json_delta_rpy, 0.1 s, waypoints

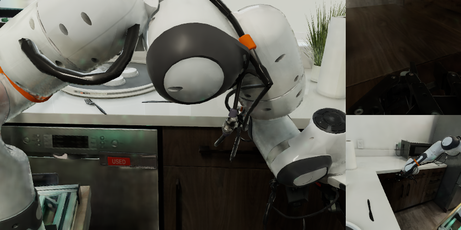R 156 -725 105, 34 -33 -88, 89 -17 41, 28. Camera -494 -238 667, 91 -11 -40, -12 -99 0

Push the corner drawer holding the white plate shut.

{"arm": {"position": {"x": 17.7, "y": 16.2, "z": 4.8}, "rotation": {"roll": -2.0, "pitch": 0.1, "yaw": -0.7}, "grip": 0.44}}
